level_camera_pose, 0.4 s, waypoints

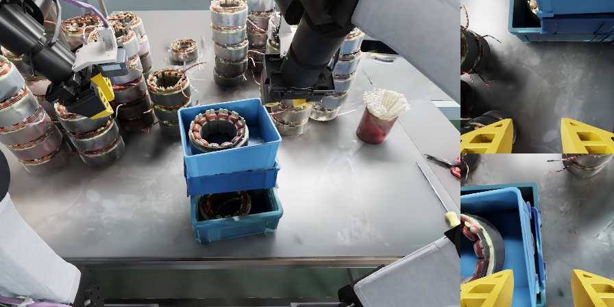R 95 276 386, -8 90 44, 100 5 8, 38. L -232 285 392, 40 90 20, 20 12 -97, 32. Camera 556, 0 74 68, 100 1 0
R524569346492590544600505508038 L442571348540590520520512403032

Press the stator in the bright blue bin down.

R552563335492590542599503512038 L442571348540590519520512403032
